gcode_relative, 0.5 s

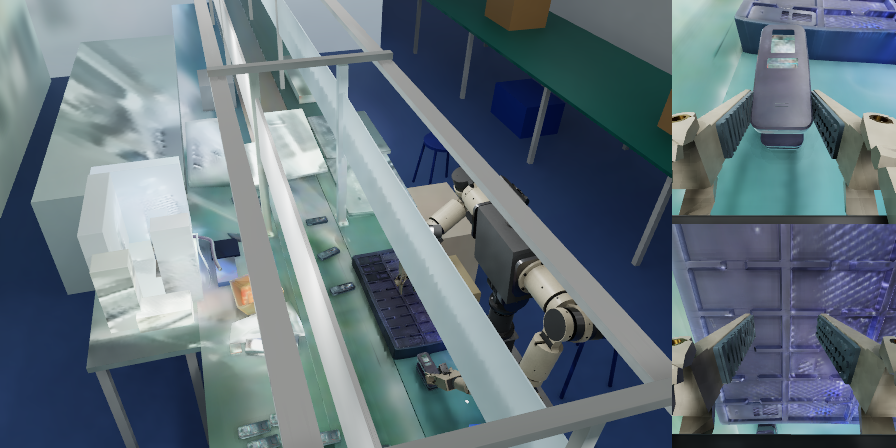R 348 -157 124, 0 1 -100, -100 -2 0, 51. L 384 244 78, 9 -76 -65, -99 -12 0, 45. Camera 1052 1438 1777, -19 -77 -60, -97 24 0

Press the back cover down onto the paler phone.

T1 G91 G1 X0.0 Y0.0 Z0.0 A0.0 B0.0 C0.0 S51.1
T2 G91 G1 X0.2 Y3.7 Z-17.3 A-0.1 B-0.6 C-0.6 S33.3
